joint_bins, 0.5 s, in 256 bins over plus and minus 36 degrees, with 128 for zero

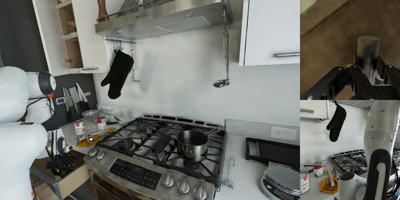R joints 58 50 0 -121 -1 172 -4, 267 439 -148, -1 -1 -100, -89 46 0, 31. Camera -3 -559 546, 75 61 -24, 62 -78 -7

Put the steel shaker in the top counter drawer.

128 134 128 132 128 130 128 0
